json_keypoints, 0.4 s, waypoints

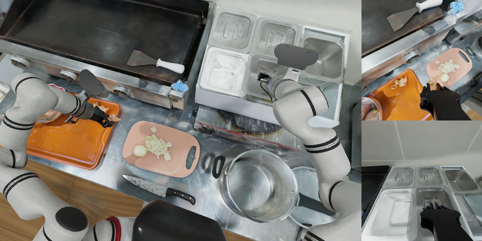R 607 -150 321, 71 2 -71, 3 -100 1, 10. L 321 366 198, 21 -10 -97, -52 -85 -2, 29. Camera 146 20 901, 34 11 -93, 31 -95 0
{"right": {"points": [522.1, -152.3, 406.0, 606.6, -135.5, 321.2, 607.5, -165.0, 321.4]}, "left": {"points": [296.3, 378.7, 314.5, 308.3, 345.5, 197.2, 333.8, 387.0, 198.2]}}

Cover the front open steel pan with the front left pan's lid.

{"right": {"points": [523.9, -162.7, 398.3, 608.7, -150.3, 313.8, 609.4, -170.3, 313.8]}, "left": {"points": [294.2, 358.5, 326.6, 307.9, 327.9, 209.5, 330.7, 363.4, 210.5]}}
